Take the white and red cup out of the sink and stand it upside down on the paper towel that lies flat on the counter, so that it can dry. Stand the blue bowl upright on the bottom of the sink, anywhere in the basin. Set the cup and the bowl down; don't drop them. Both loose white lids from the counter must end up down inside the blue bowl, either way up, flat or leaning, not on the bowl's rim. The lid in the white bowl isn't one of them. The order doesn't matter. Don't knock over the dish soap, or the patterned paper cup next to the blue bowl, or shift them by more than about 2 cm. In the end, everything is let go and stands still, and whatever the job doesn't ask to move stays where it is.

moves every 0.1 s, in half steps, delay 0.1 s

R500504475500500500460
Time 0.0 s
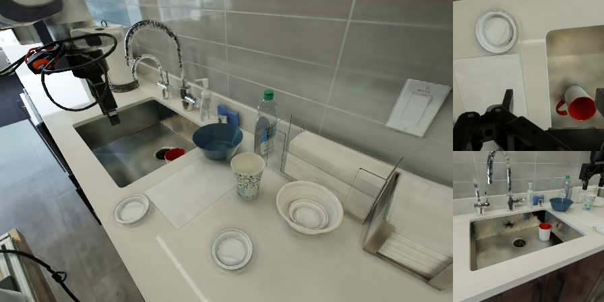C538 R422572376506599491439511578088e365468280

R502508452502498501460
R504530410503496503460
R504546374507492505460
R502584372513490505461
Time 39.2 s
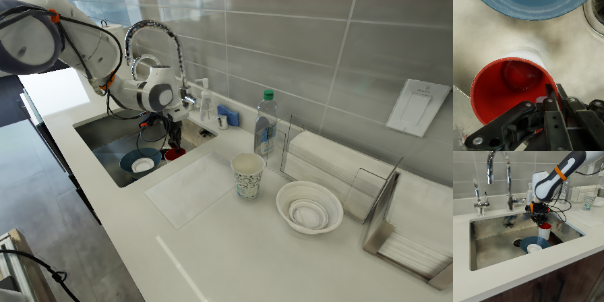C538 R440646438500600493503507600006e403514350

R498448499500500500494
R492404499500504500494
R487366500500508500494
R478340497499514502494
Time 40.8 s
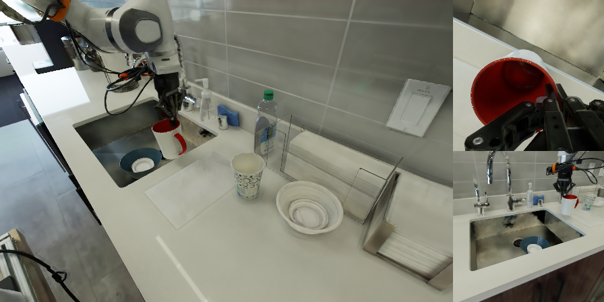C538 R454594401499599489536511593006e395479318

R534528421511502504494
R516540459512500502494
R507544487510498501494
R499534508510496501494
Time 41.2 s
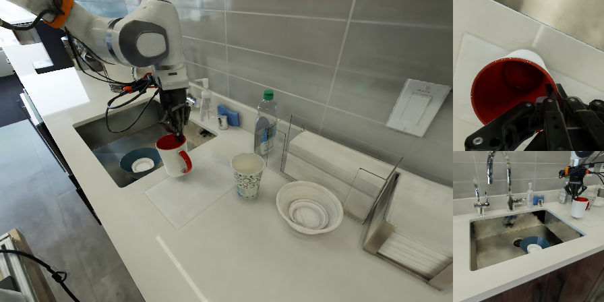C538 R458600389497599489538511592006e395477313

R500526519510496501494
R502514524510496501494
R504506525511496500494
R506500525511496500494
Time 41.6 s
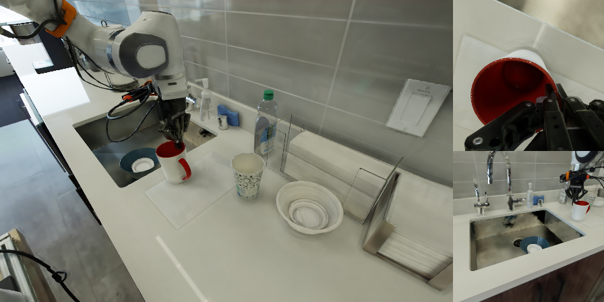C538 R458604388497599489538511592006e395477314

R506498525508496501494
R505498523508496501494
R505498523508496501494
R505498521508496501494
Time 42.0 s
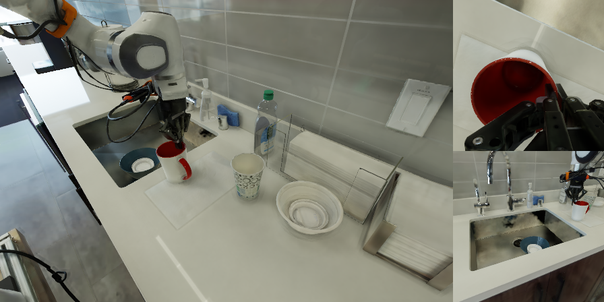C538 R458603389497600491538509592006e395477314

R503500516506496500494
R503500510
R502502505
hold
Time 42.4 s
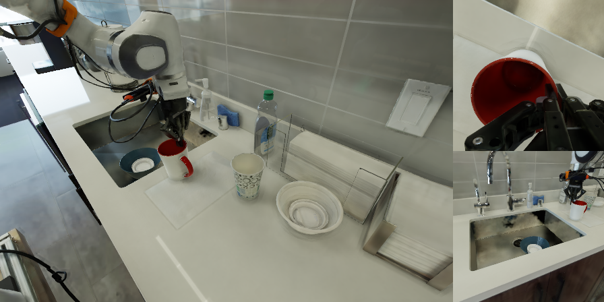C538 R458603391497600494536507593006e396477314

hold
hold
hold
hold
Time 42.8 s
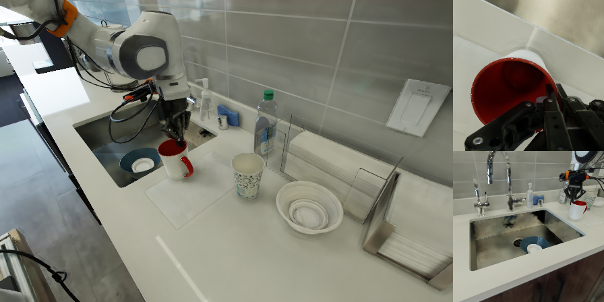C538 R458603391497600494536507593006e396477314

R502500501500500500540
R502500501500500500540
R500482500500500500540
R499468497497500501540
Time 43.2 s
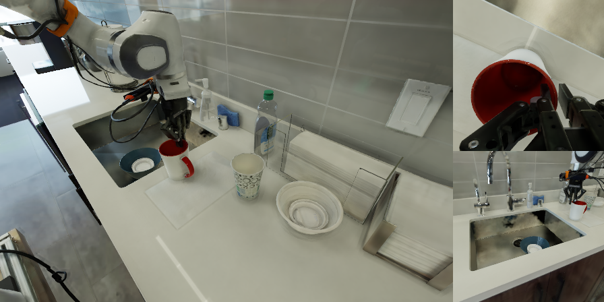C538 R459603392498600494536506593025e396477314

R493458495493502495540
R486450491489504490540
R465454486480506478540
R446462485475510468536
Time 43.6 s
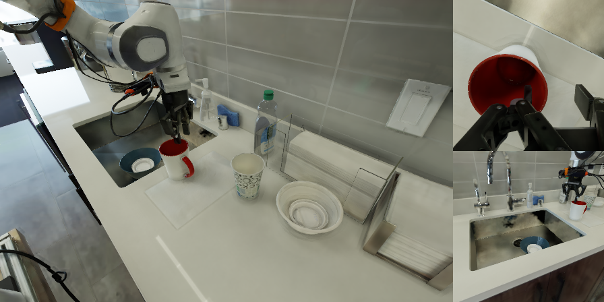C538 R460598394502600493537506593060e394477314

R435480486466514452528
R434496481461516442519
R447512477456518432510
R459520477454520427500
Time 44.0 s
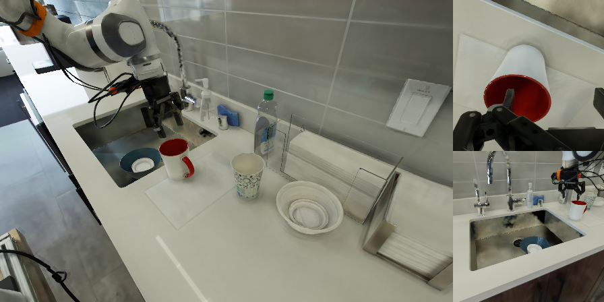C538 R451596394526593475544512589088e389477317

R477526481453520422500
R489528490454520420500
R500530500452520418500
R504532506453520416500
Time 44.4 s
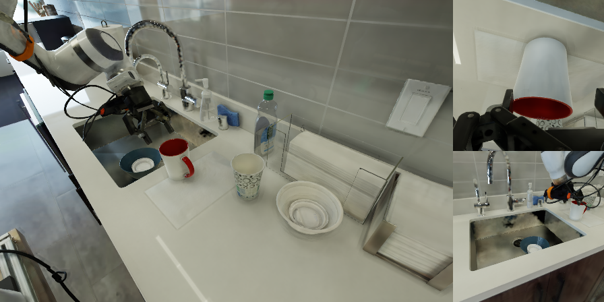C538 R445600390553570451556515582088e385484329

R509536510454518414500
R510538514454516414500
R514540515457514417500
R514540520457512422500
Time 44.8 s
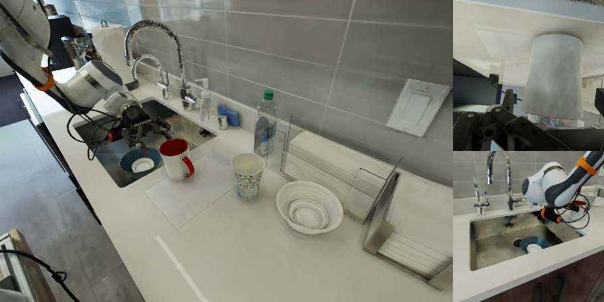C538 R443607389567533433568511573088e380503348

R514534522468508434500
R510526525475506445500
R509508524486502461500
R509488524492500474500
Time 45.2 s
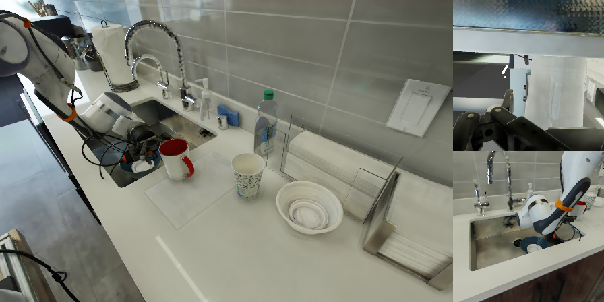C538 R444616389568506427573505568088e376523360

R507476522498498482500
R504468518499498485500
R504468514500496487500
R503472510498496487500
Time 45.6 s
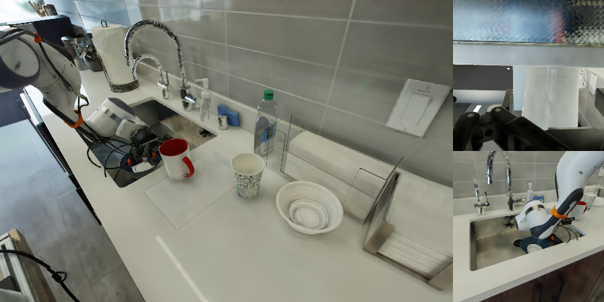C538 R445615391568504426574503568088e376529362

R502478507498496489500
R499488502498496493500
R500496500
hold
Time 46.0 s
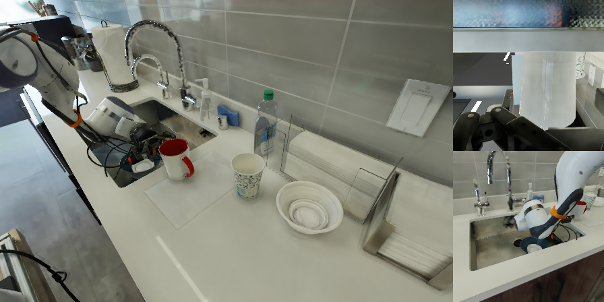C538 R445613392569500428572500569088e375529362

hold
R501500496
hold
hold
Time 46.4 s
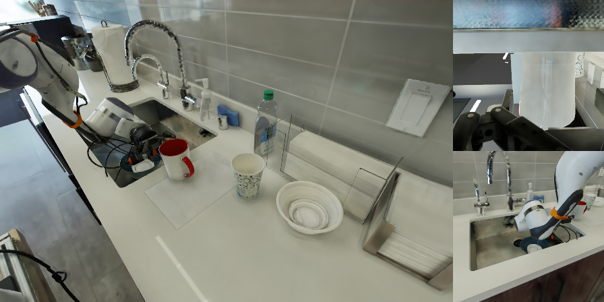C538 R445613392569500428572500569088e374530362

hold
R516500484
R533502473
R548502460
R558504450
R555504451505500504500
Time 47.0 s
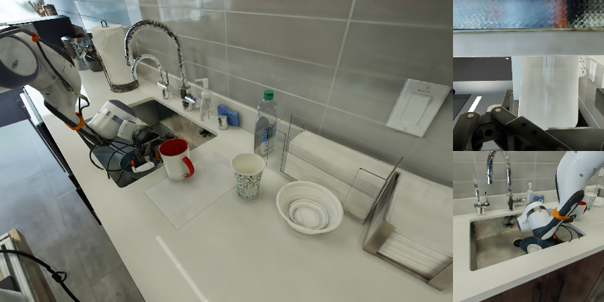C538 R450613388569496427573500569088e376529362

R545502456506500506500
R536500464506498506500e502458488
R530500468506498506500e496460488
R525500471506496506500
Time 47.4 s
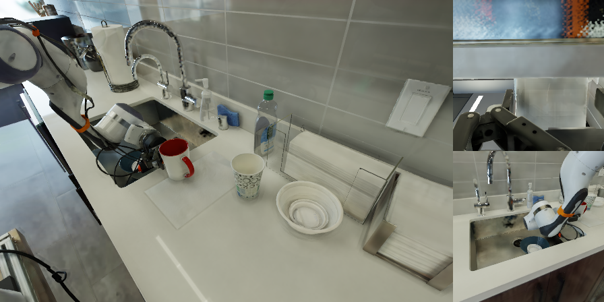C538 R457613382568496427573499568088e378526361

R521502469506498506500
R510502478506498506500
R505502487506498506500
R500502494506498506500
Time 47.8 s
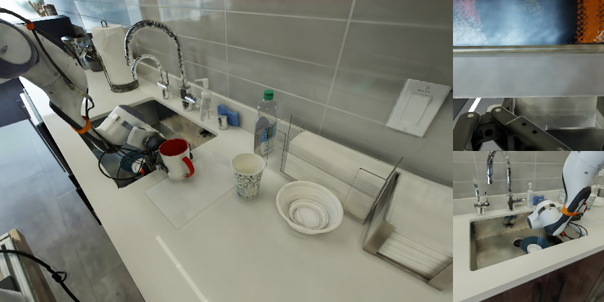C538 R460613378568496427573500568088e378525360

R498502499506498506500
R500504500506498506500
R500504500506498506500
R500502500504498506500
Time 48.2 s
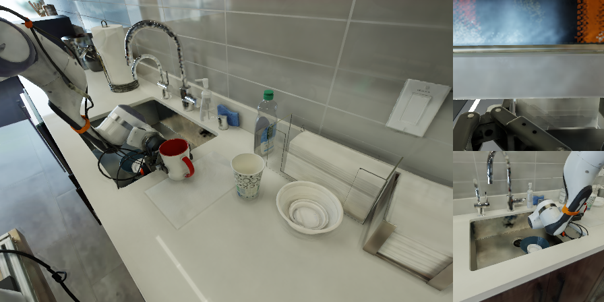C538 R460613378569498428572500569088e378523360

hold
hold
R498500499502500501460
R498502499500502500460
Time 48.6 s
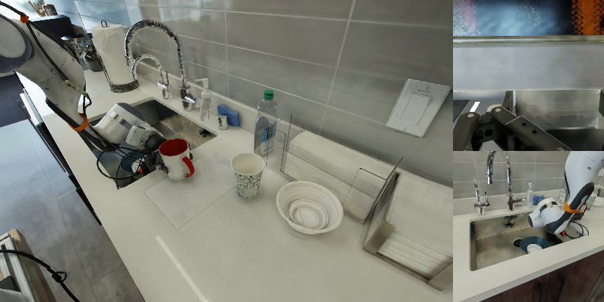C538 R460613378569500428572500569086e378521359

R498502499500502500460
R500502500500502500460
R498502499500502500460
R498502499500502500460e483508505
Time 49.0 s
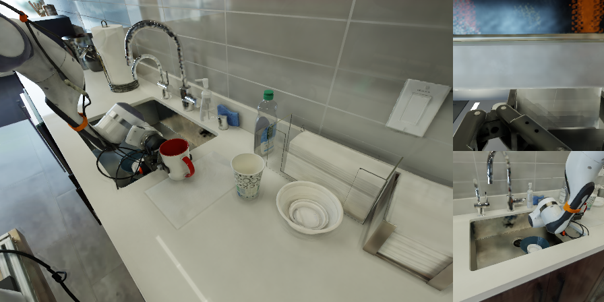C538 R460613378569500428572500569080e378521359

R500484500494502504490e484494499
R500466500488500511490
R503450499465500532490
R506436496445500553490
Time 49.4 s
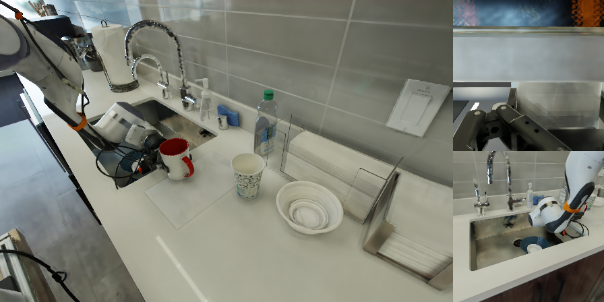C538 R459612378569501428572507569080e377520359

R510430491431500569490
R513426488422498577490
R516428484419498580490
R515434482417498581490
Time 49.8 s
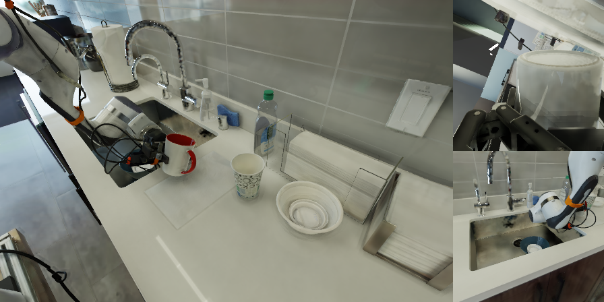C538 R461606377569502427560555558080e378515357

R513440481417498581490
R513446481415498580490
R514450484415496580490
R514454484415496580490
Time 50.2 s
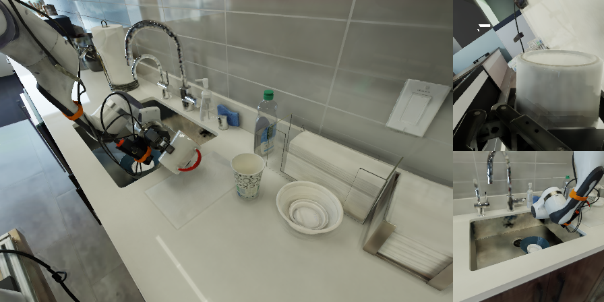C538 R463602374568502427527592528080e381511354

R513458486415496580490
R515460486415498580490
R515464486417498581490
R517466487417498581490
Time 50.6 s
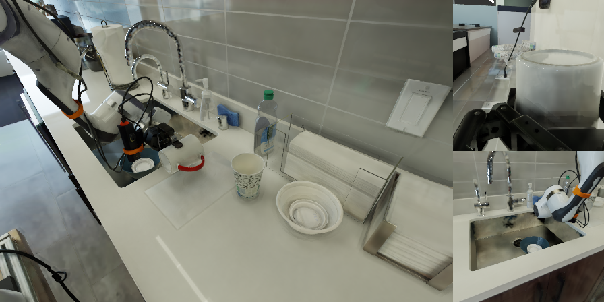C538 R465602372569502427484598488080e385508353

R517472487417498581490
R517474487415496578490
R517482489415496578490
R515486488415496578490
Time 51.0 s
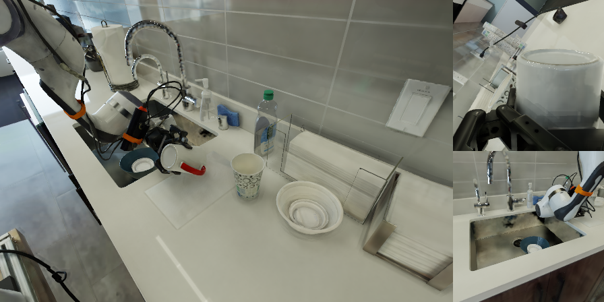C538 R467603369569503427446569452080e388508351

R514496490417496579490
R515504495418496577490
R513510498430496562490
R514518503443496548490
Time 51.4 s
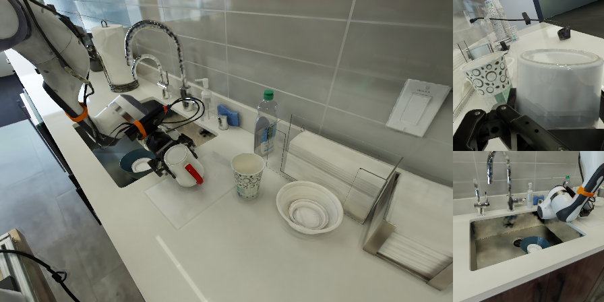C538 R467606367569504427428520433080e391509351

R511518506463498527490
R511516510477498511490
R511504517487498502490
R509502516494500500490
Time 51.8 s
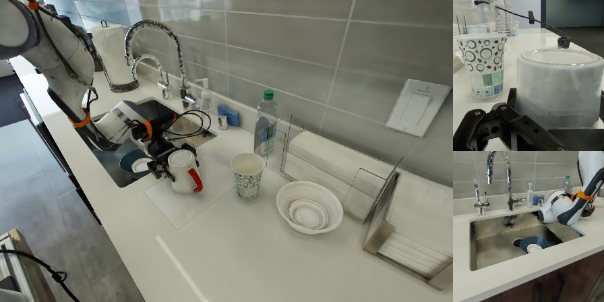C538 R467609366569502428428501431080e392511352

R510502514
R510502514
R510502514
R510502514
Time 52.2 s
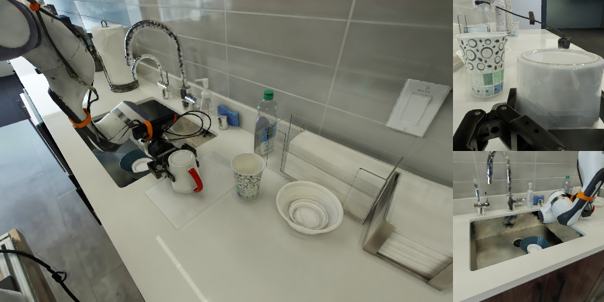C538 R468609366569502428428501431081e393511352

R510500514
R509502512
R506502508
R502502505
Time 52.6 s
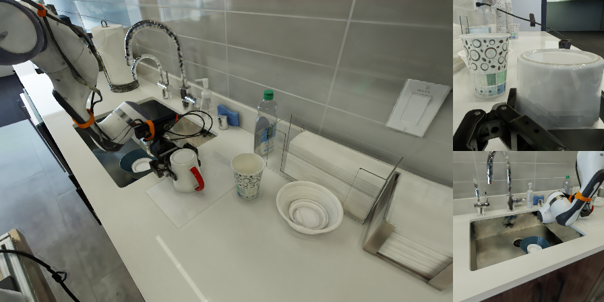C538 R469609367569500427427500431081e394513353

hold
hold
hold
hold
R498500499500498500514
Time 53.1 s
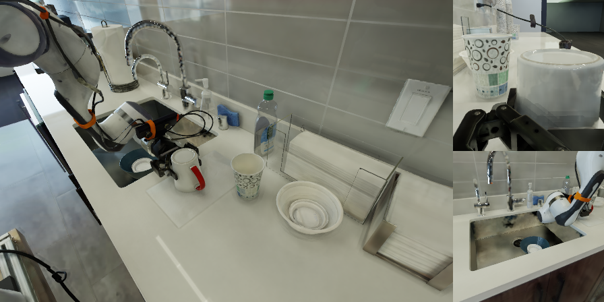C538 R469609368569500427427500431081e394514353

R498500499500498500508
R498500499500500500508
hold
R482498515
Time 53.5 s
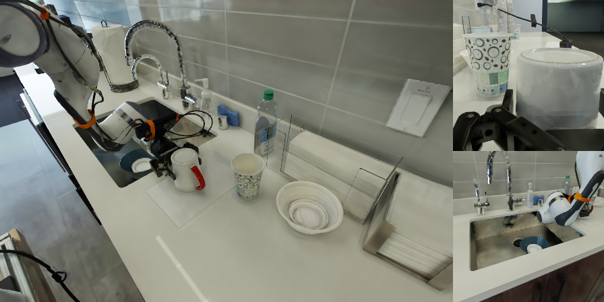C538 R469610368569500428428500431088e394514353

R465496532
R443490554
R426480567
R418444571
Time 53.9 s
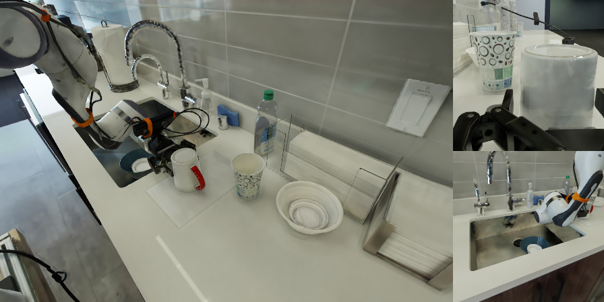C538 R464609375571501429429501429088e392514354

R421412570496506499500
R435400553497506501500
R449398537499506502500
R468426514499508502500
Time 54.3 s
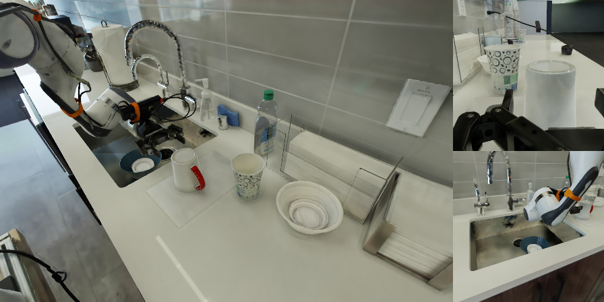C538 R454598386572499430430501428088e387514355

R480454497499508504500
R488476487497508503500
R488488485497506503500
R489490483497506501500
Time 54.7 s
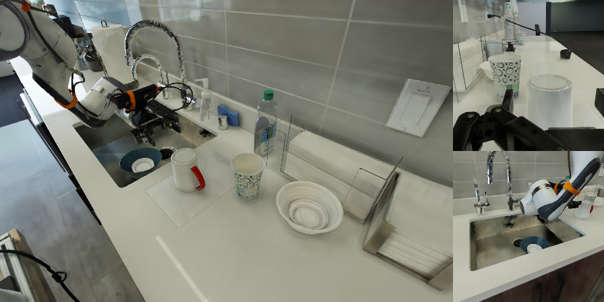C538 R453593387571500430430501429088e385511354

R488490485497506501500
R491490488
R494492492
R497492497
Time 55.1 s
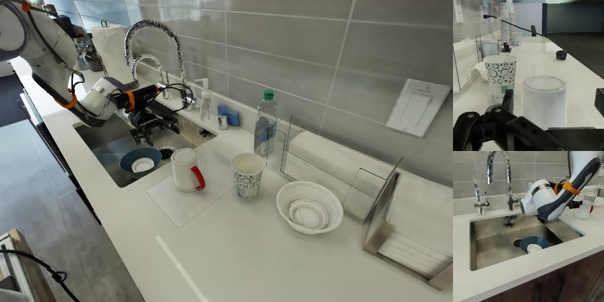C538 R452593386569500428428500431088e385511354

R499492497
R501494498
R501496498
hold
